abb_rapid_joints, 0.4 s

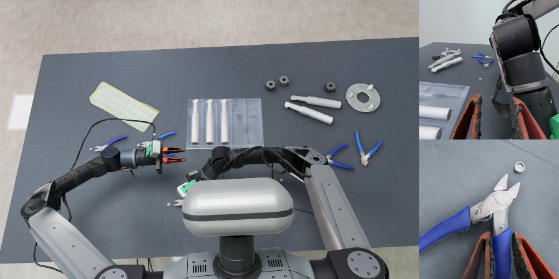R joints 11 173 -85 -11 -60 -37, 301 111 29, -28 50 -82, 87 49 0, 16. L joints -10 130 -86 -89 47 122, 399 128 179, -2 -100 0, -100 2 -1, 22. Camera 28 43 1165, 39 -1 -92, -7 -100 -2
T_ROB_R: MoveAbsJ [11.2,172.8,-84.8,-11.4,-59.8,-36.6], vmax, fine, tool0;
T_ROB_R: g_MoveTo 15.7;
T_ROB_L: MoveAbsJ [-9.7,129.7,-85.5,-89.0,46.5,122.5], vmax, fine, tool0;
T_ROB_L: g_MoveTo 22.2;

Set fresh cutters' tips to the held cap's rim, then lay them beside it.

T_ROB_R: MoveAbsJ [9.8,174.2,-87.1,-12.4,-59.5,-37.5], vmax, fine, tool0;
T_ROB_R: g_MoveTo 0.0;
T_ROB_L: g_MoveTo 22.8;
